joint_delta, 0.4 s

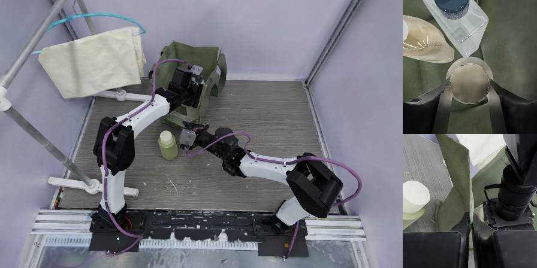R joints 50 89 44 46 -8 -47, 308 58 226, 53 85 1, 58 -37 73, 3. L joints -30 118 99 -19 -3 -2, 498 34 149, 71 -34 -61, -43 -90 0, 47. Camera -146 -9 909, 52 0 -86, 2 -100 0

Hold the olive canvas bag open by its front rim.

R500500500500500500497 L501503503486502499454
